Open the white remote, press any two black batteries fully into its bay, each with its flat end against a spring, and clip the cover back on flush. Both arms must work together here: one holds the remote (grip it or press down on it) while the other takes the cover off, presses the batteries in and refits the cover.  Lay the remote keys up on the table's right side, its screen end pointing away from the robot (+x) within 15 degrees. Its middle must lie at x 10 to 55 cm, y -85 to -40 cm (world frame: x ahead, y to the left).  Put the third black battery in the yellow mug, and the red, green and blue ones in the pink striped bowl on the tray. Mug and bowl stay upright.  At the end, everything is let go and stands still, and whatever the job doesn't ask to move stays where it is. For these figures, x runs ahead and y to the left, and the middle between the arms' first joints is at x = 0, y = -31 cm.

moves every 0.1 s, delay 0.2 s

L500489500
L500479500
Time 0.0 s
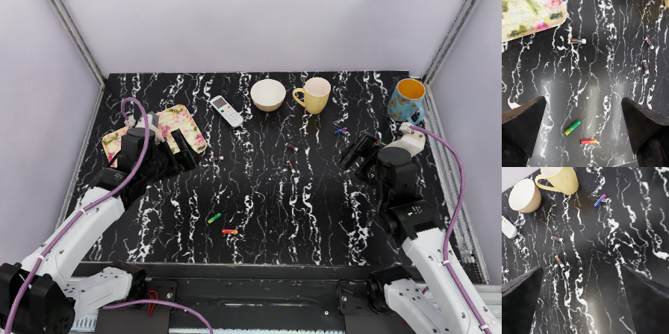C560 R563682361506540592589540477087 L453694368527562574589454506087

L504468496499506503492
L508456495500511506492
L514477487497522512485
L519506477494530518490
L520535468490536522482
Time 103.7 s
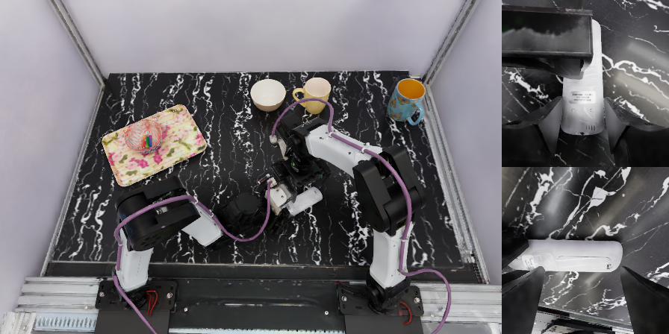C560 R534728357498600504587500549083 L521731349582534546549500413047

R499497504503500500500 L498505499
R498499504504500501500 L498505499
R498501504504500501500 L498506499
R498503504504500501500 L498506500
R497499507504500501500 L498505499
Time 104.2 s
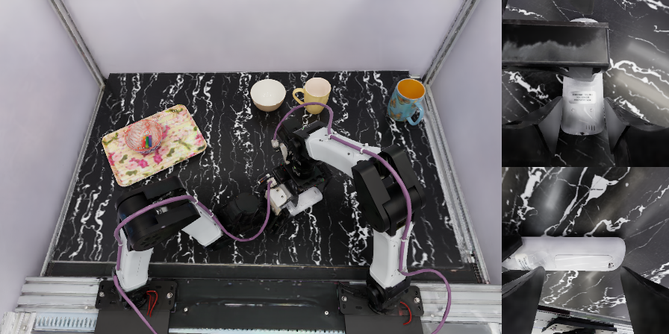C560 R535730355499600502587500549083 L521731349582534546549500413047

R496497508504500501500 L498505499
R496496508504500501500 L499505499
R496496508504500501500 L499505499
R496496508504500501500 L498505499
R496496507504500501500 L498505499
R497496507504500502500 L498505499
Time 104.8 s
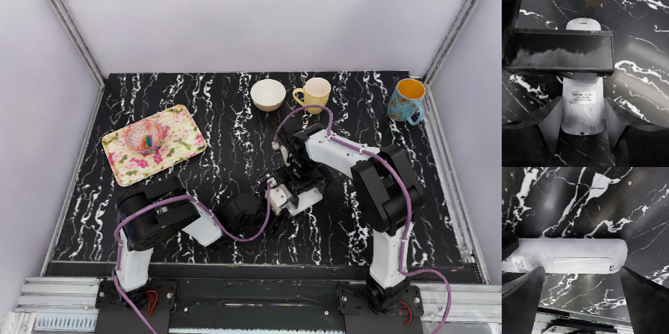C560 R535731355500600503587499549083 L521731349582534546549500413047

R497497507504500502500 L499505499
R497497507503500502500 L499505499
R497497506503500501500 L498505499
R498497504 L499505499
R499497503 L499505499
R499497503 L498505499
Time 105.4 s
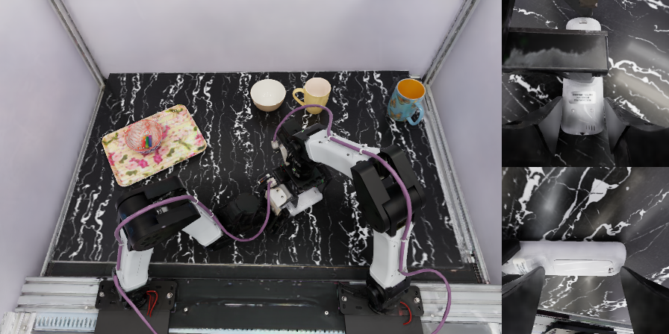C560 R534730357499600505587499549083 L521732349582534546549500413047

R499498501 L498505499
R500498500 L499505500
R500498499 L499505499
R500498499 L499505499
R501499498 L499505499
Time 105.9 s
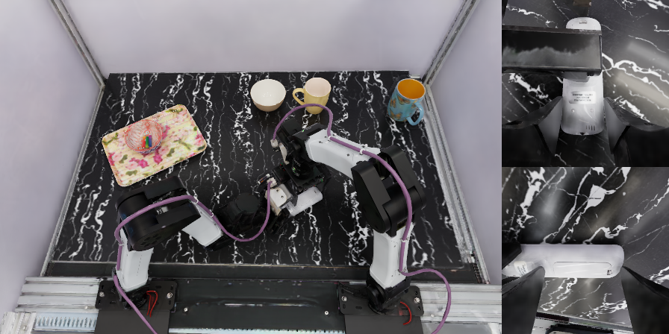C560 R534730358499600507587498549083 L521732349582534546549500413047

R501499497 L499505499
R501500496 L499505499
R501500496 L498505500
R502500496 L499505499
R502500495 L498505499
R502500496 L499505499
R502501496 L499505499
R502502496 L499505499
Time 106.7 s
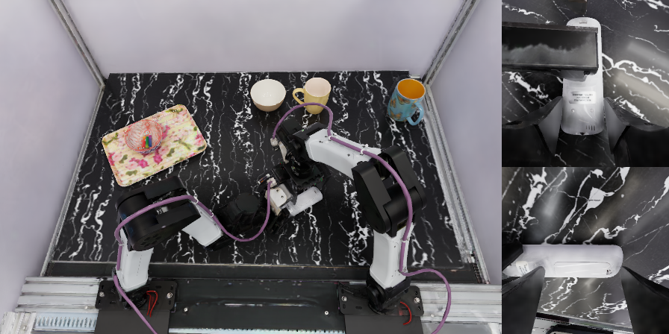C560 R534729358498600508587498549083 L521732349582534546549500413047

R502503496 L498505499
R502503496 L498505499
R502503496 L499505500
R502503496 L499505499
R502503497 L499505499
R502503497 L499505499
R501502498 L498505499
R501501498 L499505499
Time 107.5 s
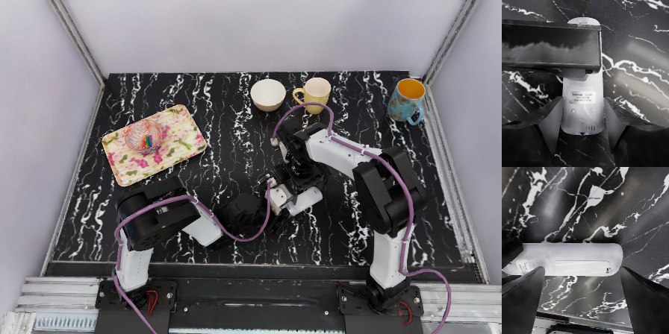C560 R534729358498600507587498549083 L521732349582534546549500413047

R500501499 L499505500
L498505499
L499505499
L499505499
R499502500 L499505499
R500504501 L498505499
R500505501 L499505499
R500506501 L499505499
R499505501 L499505499
R499505502 L498505499
R499504502 L499505499
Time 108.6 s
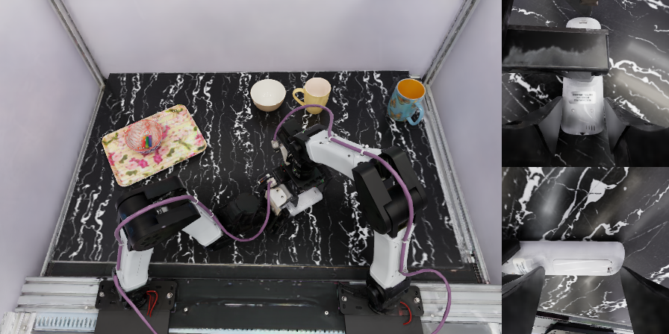C560 R535730356499600506587498549083 L521732349582534546549500413047

R499504502 L499505499
R499504502500500501478 L499505499
R499504503500500501478 L498505500
R499504503500500501483 L499505499
R499506503 L499505499
R498506503 L498505499
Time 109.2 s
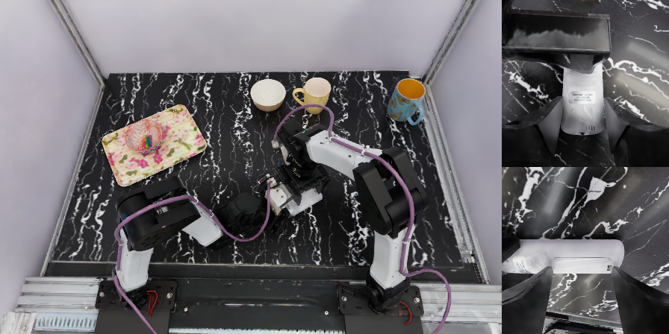C560 R535730356499600506587498549063 L521731349582534546549500413047

R498506502 L498505499
R498506502 L498505499
R498505502501500498500 L498505499
R497504502503500496500 L498505499
R497503502504500494500 L498505499
R497502502505500492500 L498505499
R497501502506501491500 L498505499
R498500502506501490500 L498505499
R498499502506502490500 L498504499
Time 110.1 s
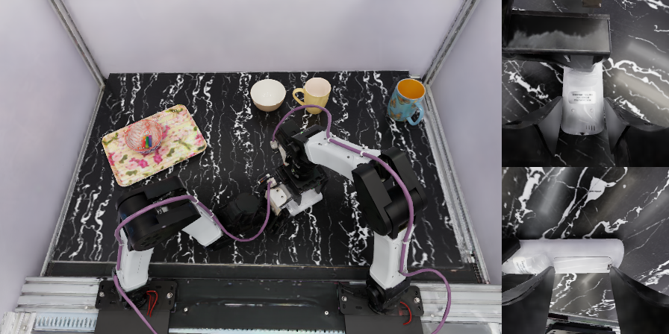C560 R534729356503600509587493550061 L521732349582534546549500413047

R498499502506502490500 L498505499
R498499502505502493500 L498505499
R499500502503502495500 L498504499
R501500503503502496500 L499505499
R504499504503503496500 L498505499
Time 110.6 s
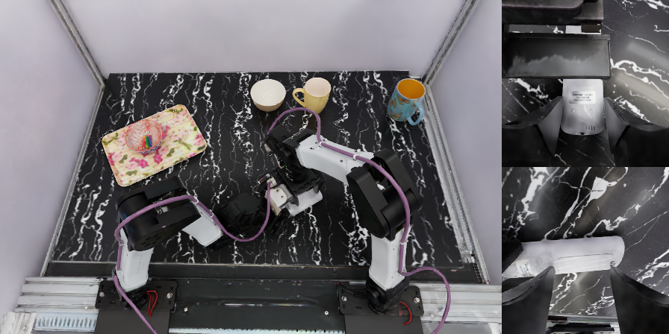C560 R533729356510599513585485550061 L521732349582534546549500413047

R504498504503503496500 L498505499
R504498504503502496500 L498505499
R504499504502502496500 L498505499
R504499504502501496500 L498504499
R504499504502501496500 L499505499
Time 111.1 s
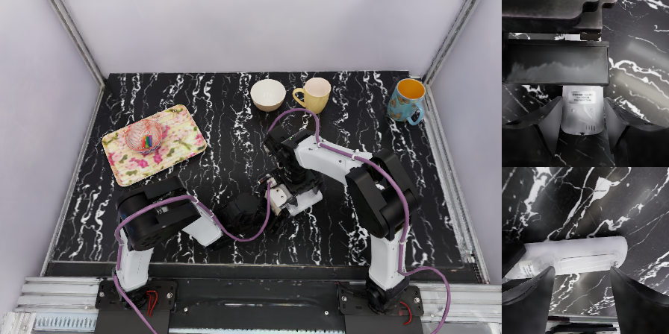C560 R533729356511599513586484549061 L521732349582534546549500413047

R504499504503501497500 L498505499
R504498505503501497500 L498505499
R504499504503501497500 L498505499
R504499504503501497500 L499505499
R504499504502501496500 L498505499
R504499504502501496500 L498504499
R504498504503501497521 L499504499
R504499504503501497521 L498505499
R503499504502501497516 L498505499
R498501501 L498505499
R497502500 L498505499
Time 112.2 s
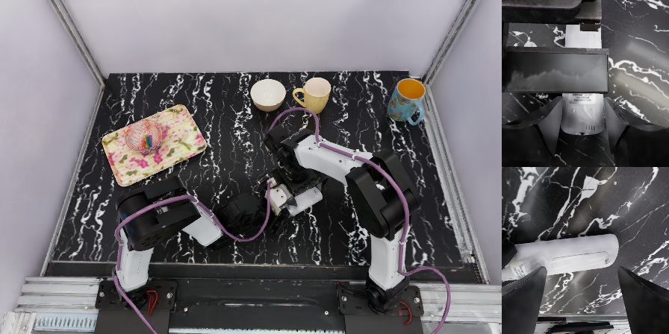C560 R535728357515598515585480548080 L521732349582534546549500413047

R497502500 L498505499
R497502500 L498505499
R497495501499501502500 L498505499
R497488501498500504500 L499504499
R498484502494500510500 L498505499
R499481502491500516500 L498505499
R501486503492500514500 L498505499
R502493501494499511500 L498505499
R498494497496497507500 L498505499
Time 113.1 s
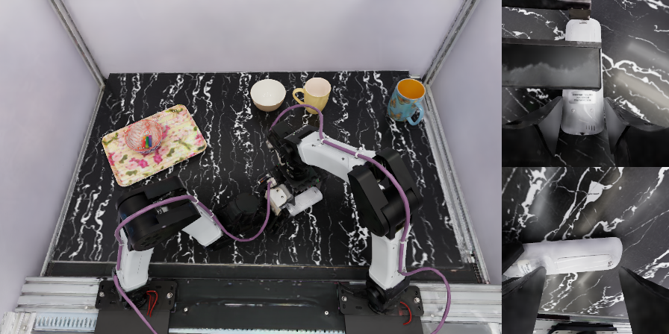C560 R535728358504600509589493546081 L521732349582534546549500413047

R498493496497496504500 L498505499
R499493496498496502500 L499505499
R500493497499497501500 L499505499
R501493497 L498505499
R501493497 L499504499
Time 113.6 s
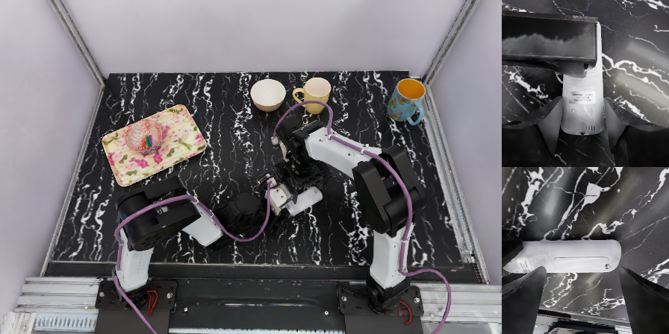C560 R534728358500600507588497547081 L521732349582534546549500413047

R501493497 L499504499
R501493498 L498505499
R501493499 L498505499
R500493500 L498505499
R500493501 L499505499
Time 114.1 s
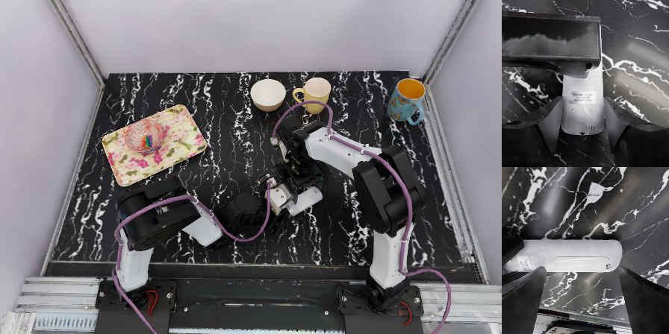C560 R534728357500600505587498549081 L521732349582534546549500413047

R499494502 L499505499
R498494503 L499505499
R498495503 L498505499
R499496503 L498505499
L498505499
